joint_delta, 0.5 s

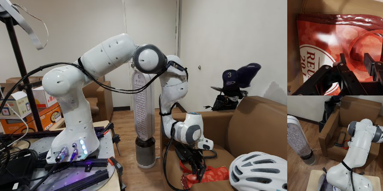R joints -16 63 0 -103 -43 165 28, 546 -150 -134, -1 -19 -98, 3 98 -19, 35. Camera 115 -637 517, 28 91 -30, 95 -31 -4

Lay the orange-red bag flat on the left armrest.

R500555491545502519504500
